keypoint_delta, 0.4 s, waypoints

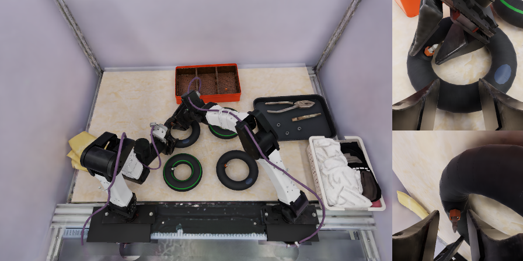R -144 934 556, -62 71 32, 60 70 -39, 36. L -142 925 482, 55 22 81, 83 1 -56, 50. Camera 979, -3 88 48, 100 4 0

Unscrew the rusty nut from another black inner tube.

R502499505504502499495496497 L496515489493520498500524492
